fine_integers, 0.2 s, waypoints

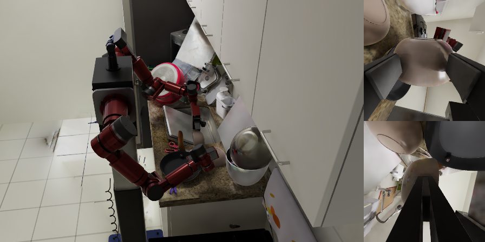R 403 -164 290, 2 90 -43, -95 -11 -28, 0. L 423 -8 303, -7 -98 -20, -5 -19 98, 61. Camera 109 -1553 1459, 12 82 -56, 99 -14 0
40252,-16431,28964,-16827,12569,7721,0,42314,-789,30347,17653,-979,-224,6147

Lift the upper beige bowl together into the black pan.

39565,-16674,28809,-15500,13777,8797,0,42031,-1365,30543,17782,-18,-1246,5969
